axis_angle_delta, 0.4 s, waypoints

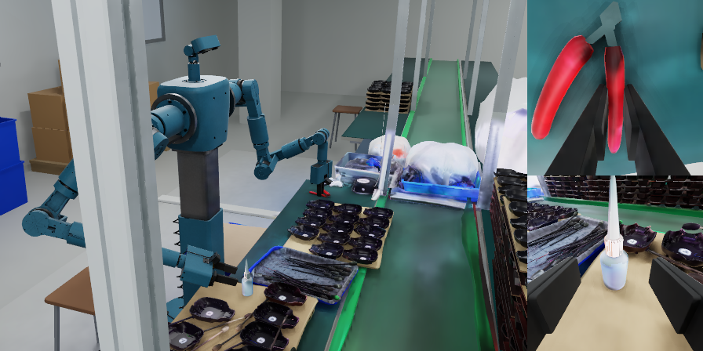R 325 -433 116, 86 38 -35, 40 -92 -1, 57. L 363 555 13, -1 -1 -100, -27 -96 1, 11. Camera 850 -1618 913, -32 88 -34, 94 34 0

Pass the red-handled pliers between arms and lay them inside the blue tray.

right position: -0.9 -0.3 1.3; rotation: -0.44 0.42 0.79 0.2; gripper: 5.8
left gripper: 0.0
